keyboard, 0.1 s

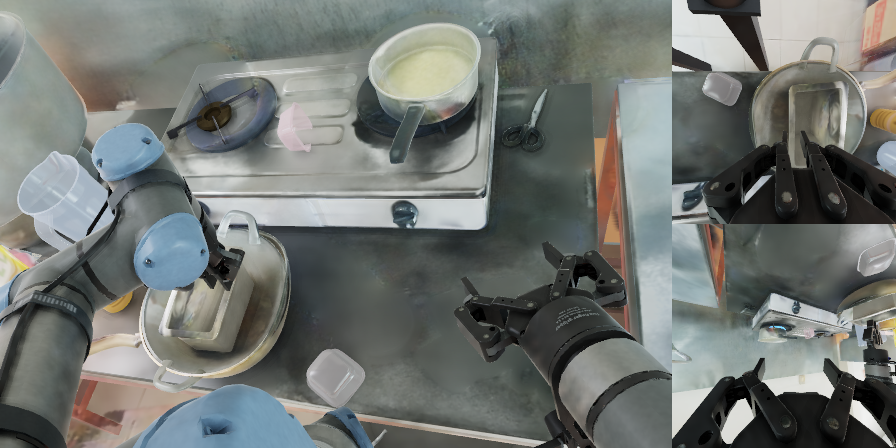R 39 532 294, -28 43 85, -95 0 -31, 87. L -382 680 418, -10 99 0, -97 -10 22, 22. Camera 843, -22 79 57, 96 27 0

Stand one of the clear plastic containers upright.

L> f2
